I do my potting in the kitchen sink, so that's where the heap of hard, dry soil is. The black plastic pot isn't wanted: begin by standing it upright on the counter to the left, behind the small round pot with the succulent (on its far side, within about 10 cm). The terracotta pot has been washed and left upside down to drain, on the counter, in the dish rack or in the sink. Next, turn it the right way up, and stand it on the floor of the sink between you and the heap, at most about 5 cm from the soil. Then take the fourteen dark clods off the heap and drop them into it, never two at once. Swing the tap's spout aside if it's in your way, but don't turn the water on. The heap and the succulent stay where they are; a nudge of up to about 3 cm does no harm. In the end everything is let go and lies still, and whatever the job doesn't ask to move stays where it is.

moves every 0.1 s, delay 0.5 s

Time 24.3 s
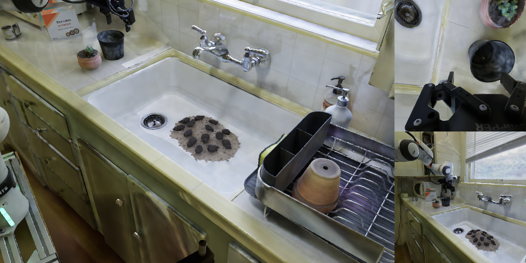C539 R421650599495597523414484548084e385569472

hold
hold
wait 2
R524494488500504500500e504494493
R586477453501515498500e514480473
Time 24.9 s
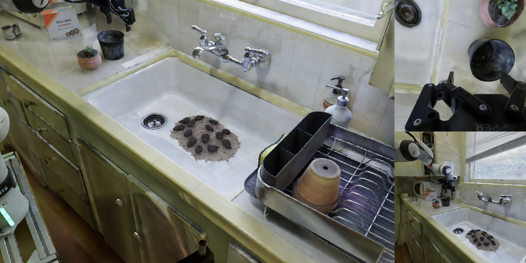C539 R421650600495597523414484548084e386569472

R661455396503529496500e523462445
R639457403503525497500e518463448
R585468425503517499500e507468458
R592462389505523499500e499460442
R556475417504517499500e492468456
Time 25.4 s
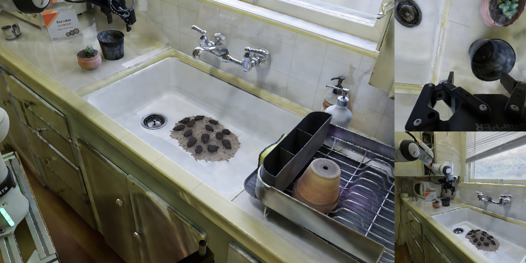C539 R427649598496597523415484551084e388567469

R595463358507528498500e491460434
R566472389506521499500e490468447
R570469362508525499500e485466438
R537480407507517499500e484475455
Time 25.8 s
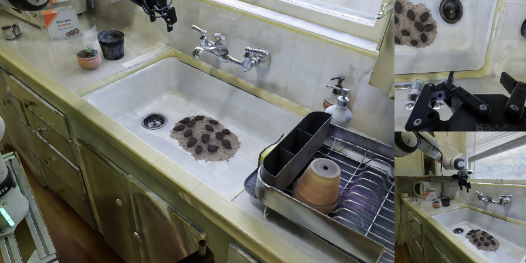C539 R468638573506597525429486569084e395562459

R525484420507514499500e482479461
R506492456506508499500e484485475
R497498479505503499500
R493501494504501499500
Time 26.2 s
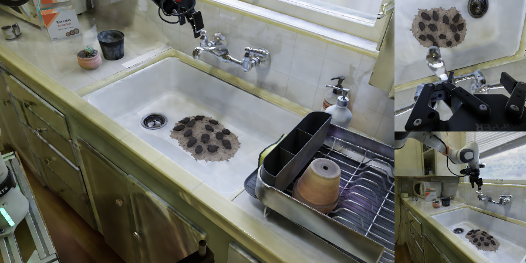C539 R499627534515596525451485586084e395554445

R494502499503500498500
R495501499503499498500
R495500499503499498500
R495500498
